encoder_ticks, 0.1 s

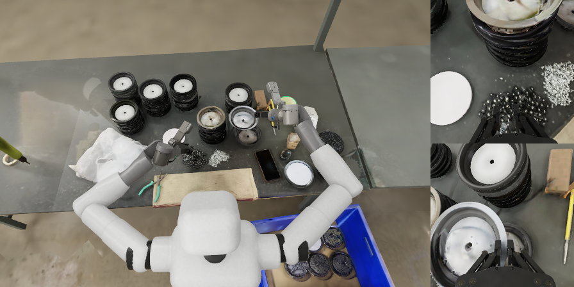R joints 88 51 -80 -78 119 54 -23, 619 -221 171, 56 35 -75, 24 -94 -26, 9. L joints -69 53 70 -109 -107 52 37, 503 108 96, 55 -35 -76, -54 -84 -1, 19. Camera -116 -9 1202, 49 -1 -87, -4 -100 -2
3046,2630,1135,1160,3406,2659,1792,9,1259,2645,2841,809,829,2637,2464,19

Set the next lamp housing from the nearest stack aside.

2989,2683,1093,1133,3322,2580,1883,0,1259,2645,2841,809,829,2637,2464,20
